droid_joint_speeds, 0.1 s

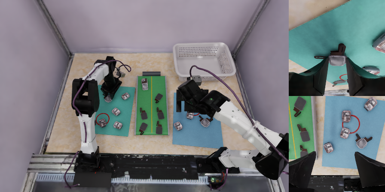R joints 43 70 66 -56 25 35, 238 -161 184, 59 -1 -80, 0 -100 1, 87. L joints -7 127 101 -62 0 22, 398 268 21, 1 0 -100, -49 -87 -1, 36. Camera -157 25 954, 51 3 -86, 1 -100 -3

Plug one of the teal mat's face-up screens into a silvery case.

[0.00, 0.00, 0.00, 0.00, 0.00, 0.00, 0.00, 0.00, 0.00, 0.00, 0.00, 0.00, 0.00, 0.61]
